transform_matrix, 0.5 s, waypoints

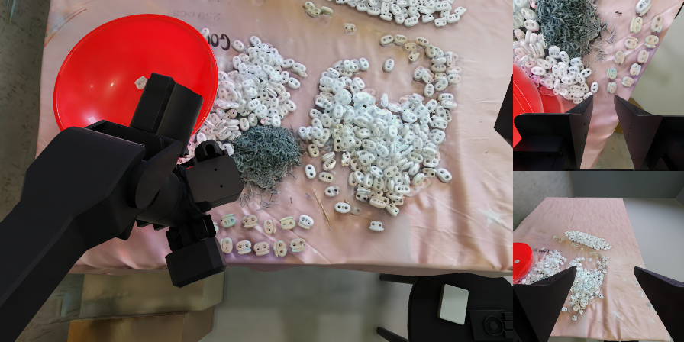R 352 -223 286, 78 1 -63, 2 -100 0, 86. L 267 139 61, 4 -8 -100, -93 -36 -1, 31. Camera 185 18 555, 27 7 -96, 2 -100 -7
right matrix: 0.630 0.018 0.776 0.352 0.013 -1.000 0.012 -0.223 0.776 0.002 -0.630 0.286; gripper: 0.086
left matrix: 0.362 -0.931 0.041 0.267 -0.928 -0.364 -0.076 0.139 0.086 -0.010 -0.996 0.061; gripper: 0.031

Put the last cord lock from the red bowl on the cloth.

right matrix: 0.630 0.019 0.776 0.352 0.014 -1.000 0.013 -0.223 0.776 0.002 -0.631 0.286
left matrix: 0.978 -0.144 0.149 0.370 -0.139 -0.989 -0.039 0.192 0.153 0.017 -0.988 0.125; gripper: 0.032
